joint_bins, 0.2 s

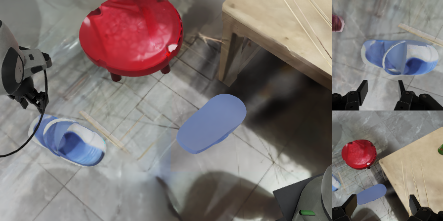R joints -4 -63 -8 -161 -1 126 -10, 348 -362 811, 47 2 -88, 0 -100 -2, 88. L joints -2 62 2 -99 11 152 25, 569 322 230, -14 11 -98, -60 -80 0, 55. Camera 5 -4 1255, 37 -5 -93, -32 -94 -8

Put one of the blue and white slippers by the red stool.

128 128 128 128 128 128 128 255 127 147 129 147 131 127 132 159
